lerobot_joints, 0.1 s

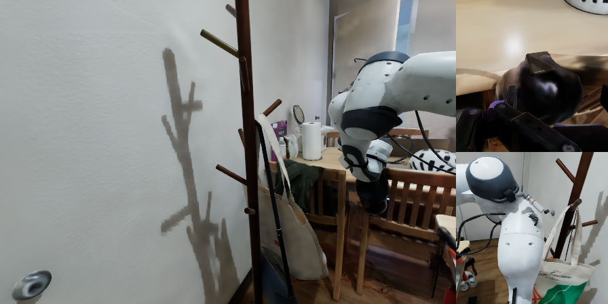R joints 4 73 -57 -115 5 179 -104, 333 -611 116, -24 -78 -58, -97 21 12, 88. Camera 297 562 502, 62 -75 -24, -78 -62 -10
{"j1.pos": 4.3, "j2.pos": 73.2, "j3.pos": -57.4, "j4.pos": -115.4, "j5.pos": 4.9, "j6.pos": 178.8, "j7.pos": -103.6, "grip.pos": 100}

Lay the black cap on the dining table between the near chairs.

{"j1.pos": 0.7, "j2.pos": 76.2, "j3.pos": -56.4, "j4.pos": -111.7, "j5.pos": 4.9, "j6.pos": 181.5, "j7.pos": -103.0, "grip.pos": 100}
